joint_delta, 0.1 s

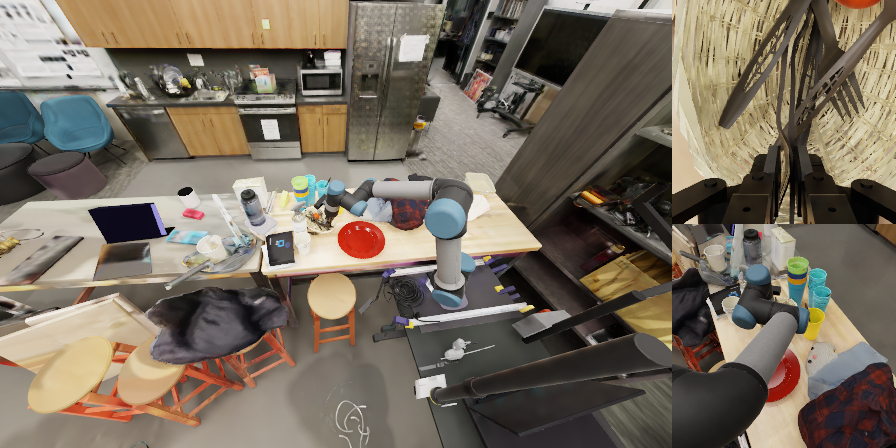R joints -134 -68 93 -125 -90 -4, 567 -358 74, 13 -13 -98, -64 -77 2, 8. Camera 662 436 980, -11 -65 -75, -99 16 0

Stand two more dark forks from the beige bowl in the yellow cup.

R501484490567496501492
